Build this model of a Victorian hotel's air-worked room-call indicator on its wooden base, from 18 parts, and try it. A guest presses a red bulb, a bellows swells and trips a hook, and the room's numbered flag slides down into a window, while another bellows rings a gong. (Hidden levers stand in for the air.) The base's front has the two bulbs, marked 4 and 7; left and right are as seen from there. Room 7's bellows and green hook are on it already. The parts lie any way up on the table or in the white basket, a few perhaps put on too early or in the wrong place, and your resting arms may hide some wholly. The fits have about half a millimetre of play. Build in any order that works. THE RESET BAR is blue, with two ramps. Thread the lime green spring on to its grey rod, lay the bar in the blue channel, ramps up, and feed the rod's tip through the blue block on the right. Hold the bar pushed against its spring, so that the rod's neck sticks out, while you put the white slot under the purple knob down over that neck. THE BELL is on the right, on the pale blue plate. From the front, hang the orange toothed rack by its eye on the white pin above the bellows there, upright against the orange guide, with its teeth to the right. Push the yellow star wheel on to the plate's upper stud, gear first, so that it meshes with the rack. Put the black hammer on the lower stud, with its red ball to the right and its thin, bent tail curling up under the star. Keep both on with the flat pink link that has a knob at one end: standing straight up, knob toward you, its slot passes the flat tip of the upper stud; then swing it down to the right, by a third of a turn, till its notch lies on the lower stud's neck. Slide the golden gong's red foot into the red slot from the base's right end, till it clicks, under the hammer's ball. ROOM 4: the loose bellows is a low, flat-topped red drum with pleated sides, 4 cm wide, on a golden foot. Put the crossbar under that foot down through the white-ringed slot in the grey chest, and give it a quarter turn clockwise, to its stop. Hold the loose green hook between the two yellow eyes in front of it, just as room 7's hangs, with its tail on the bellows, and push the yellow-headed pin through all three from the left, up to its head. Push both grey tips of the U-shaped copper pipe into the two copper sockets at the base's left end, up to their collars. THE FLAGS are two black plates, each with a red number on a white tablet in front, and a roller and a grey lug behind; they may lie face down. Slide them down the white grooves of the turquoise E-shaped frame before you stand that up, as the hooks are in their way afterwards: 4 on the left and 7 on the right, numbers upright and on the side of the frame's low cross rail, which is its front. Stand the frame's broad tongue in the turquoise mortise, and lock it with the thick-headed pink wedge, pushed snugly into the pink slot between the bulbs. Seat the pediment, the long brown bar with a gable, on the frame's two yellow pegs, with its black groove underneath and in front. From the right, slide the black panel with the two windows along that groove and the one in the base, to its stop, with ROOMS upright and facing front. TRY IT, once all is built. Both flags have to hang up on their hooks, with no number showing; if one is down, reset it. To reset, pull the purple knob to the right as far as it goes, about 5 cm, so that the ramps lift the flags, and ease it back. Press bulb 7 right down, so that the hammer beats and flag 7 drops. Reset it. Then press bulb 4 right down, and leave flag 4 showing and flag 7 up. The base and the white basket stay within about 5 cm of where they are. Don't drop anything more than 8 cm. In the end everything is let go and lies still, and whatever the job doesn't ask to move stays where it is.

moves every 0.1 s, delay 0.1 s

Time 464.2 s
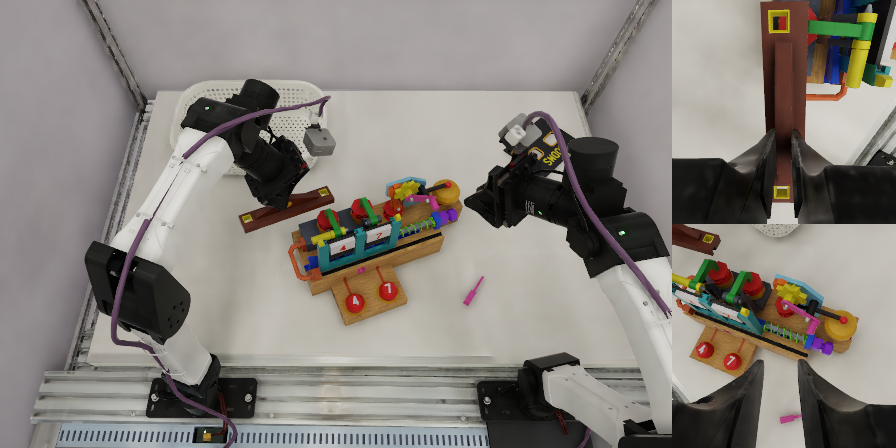C559 R552667367437543565574507567029 L482684373545588515540495409012

L566476486505499501490
L562487489506500499490
L558493493507500498490
L537503498507498499490
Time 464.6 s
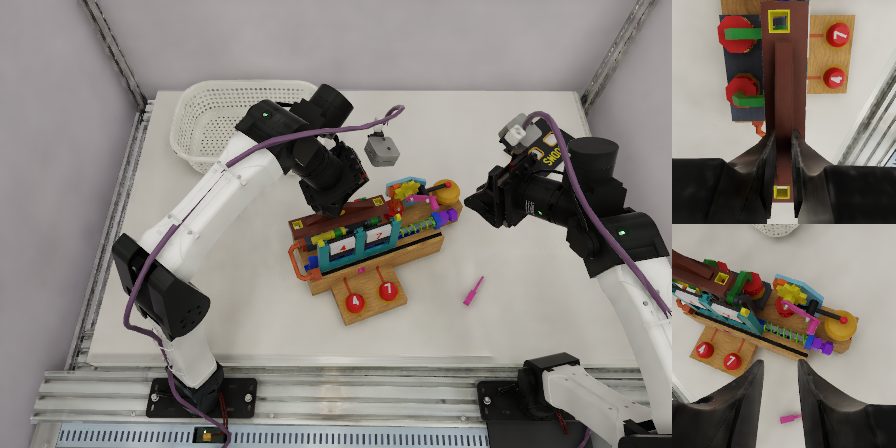C559 R552667367437543565574507567029 L503681364547588511533495406012

L521511503506497500490
L508508510507496500490
L501503512506496500490
L499492515508496498490
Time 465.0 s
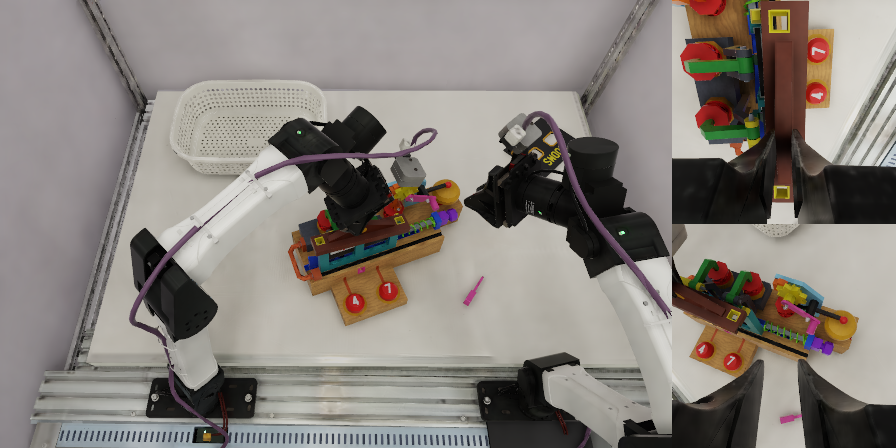C559 R552667367437543565574507567029 L509687361545589509532494406012

L500489515509497498490
L499489514508497498490
L498490513508497498490
L498490512507497498490
